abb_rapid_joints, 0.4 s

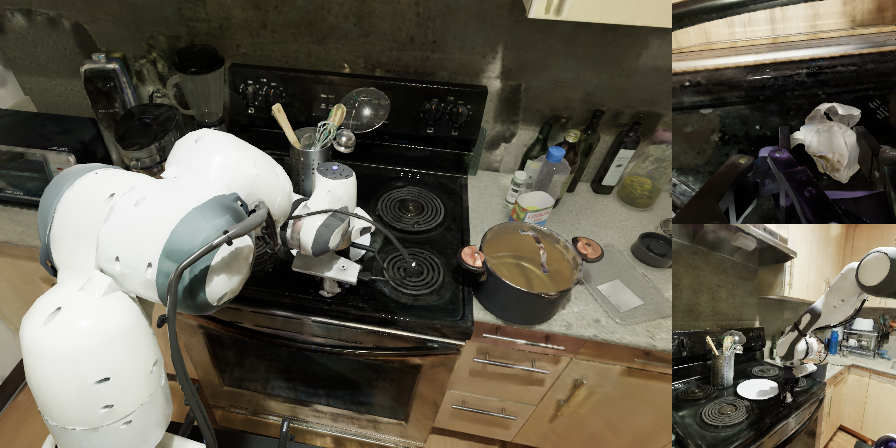R joints -9 10 -10 -131 3 142 -14, 499 -174 62, 0 0 -100, 16 99 0, 49. Camera -139 -258 877, 72 9 -69, 13 -99 1
MoveAbsJ [-9.2,10.1,-10.2,-131.4,2.9,141.7,-13.5], vmax, fine, tool0;
g_MoveTo 48.8;

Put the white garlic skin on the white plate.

MoveAbsJ [-9.0,7.8,-10.4,-130.0,1.9,138.2,-12.4], vmax, fine, tool0;
g_MoveTo 8.4;
